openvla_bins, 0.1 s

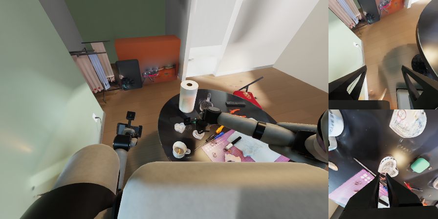R 223 140 696, 1 71 71, 13 -70 70, 16. L -203 111 680, -13 -9 99, 98 15 14, 89. Base. Camera 668, -1 -70 -72

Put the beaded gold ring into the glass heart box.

110 120 135 128 114 115 32 128 128 128 128 128 128 253 128 128 128
